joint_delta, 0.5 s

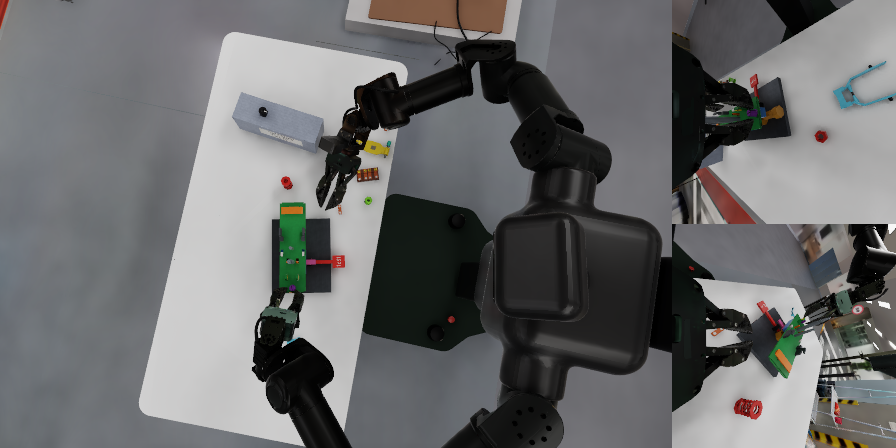R joints -23 -54 42 -97 -46 21 43, 428 -108 76, 19 86 -48, 88 -36 -30, 15. L joints -76 55 -85 -101 -148 -33 53, 466 145 120, 1 -50 -86, 100 2 0, 21. Camera 368 57 1193, 2 -11 -99, -98 -22 1

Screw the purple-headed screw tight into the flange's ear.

R500500500500500500500501 L552526591389696284237501
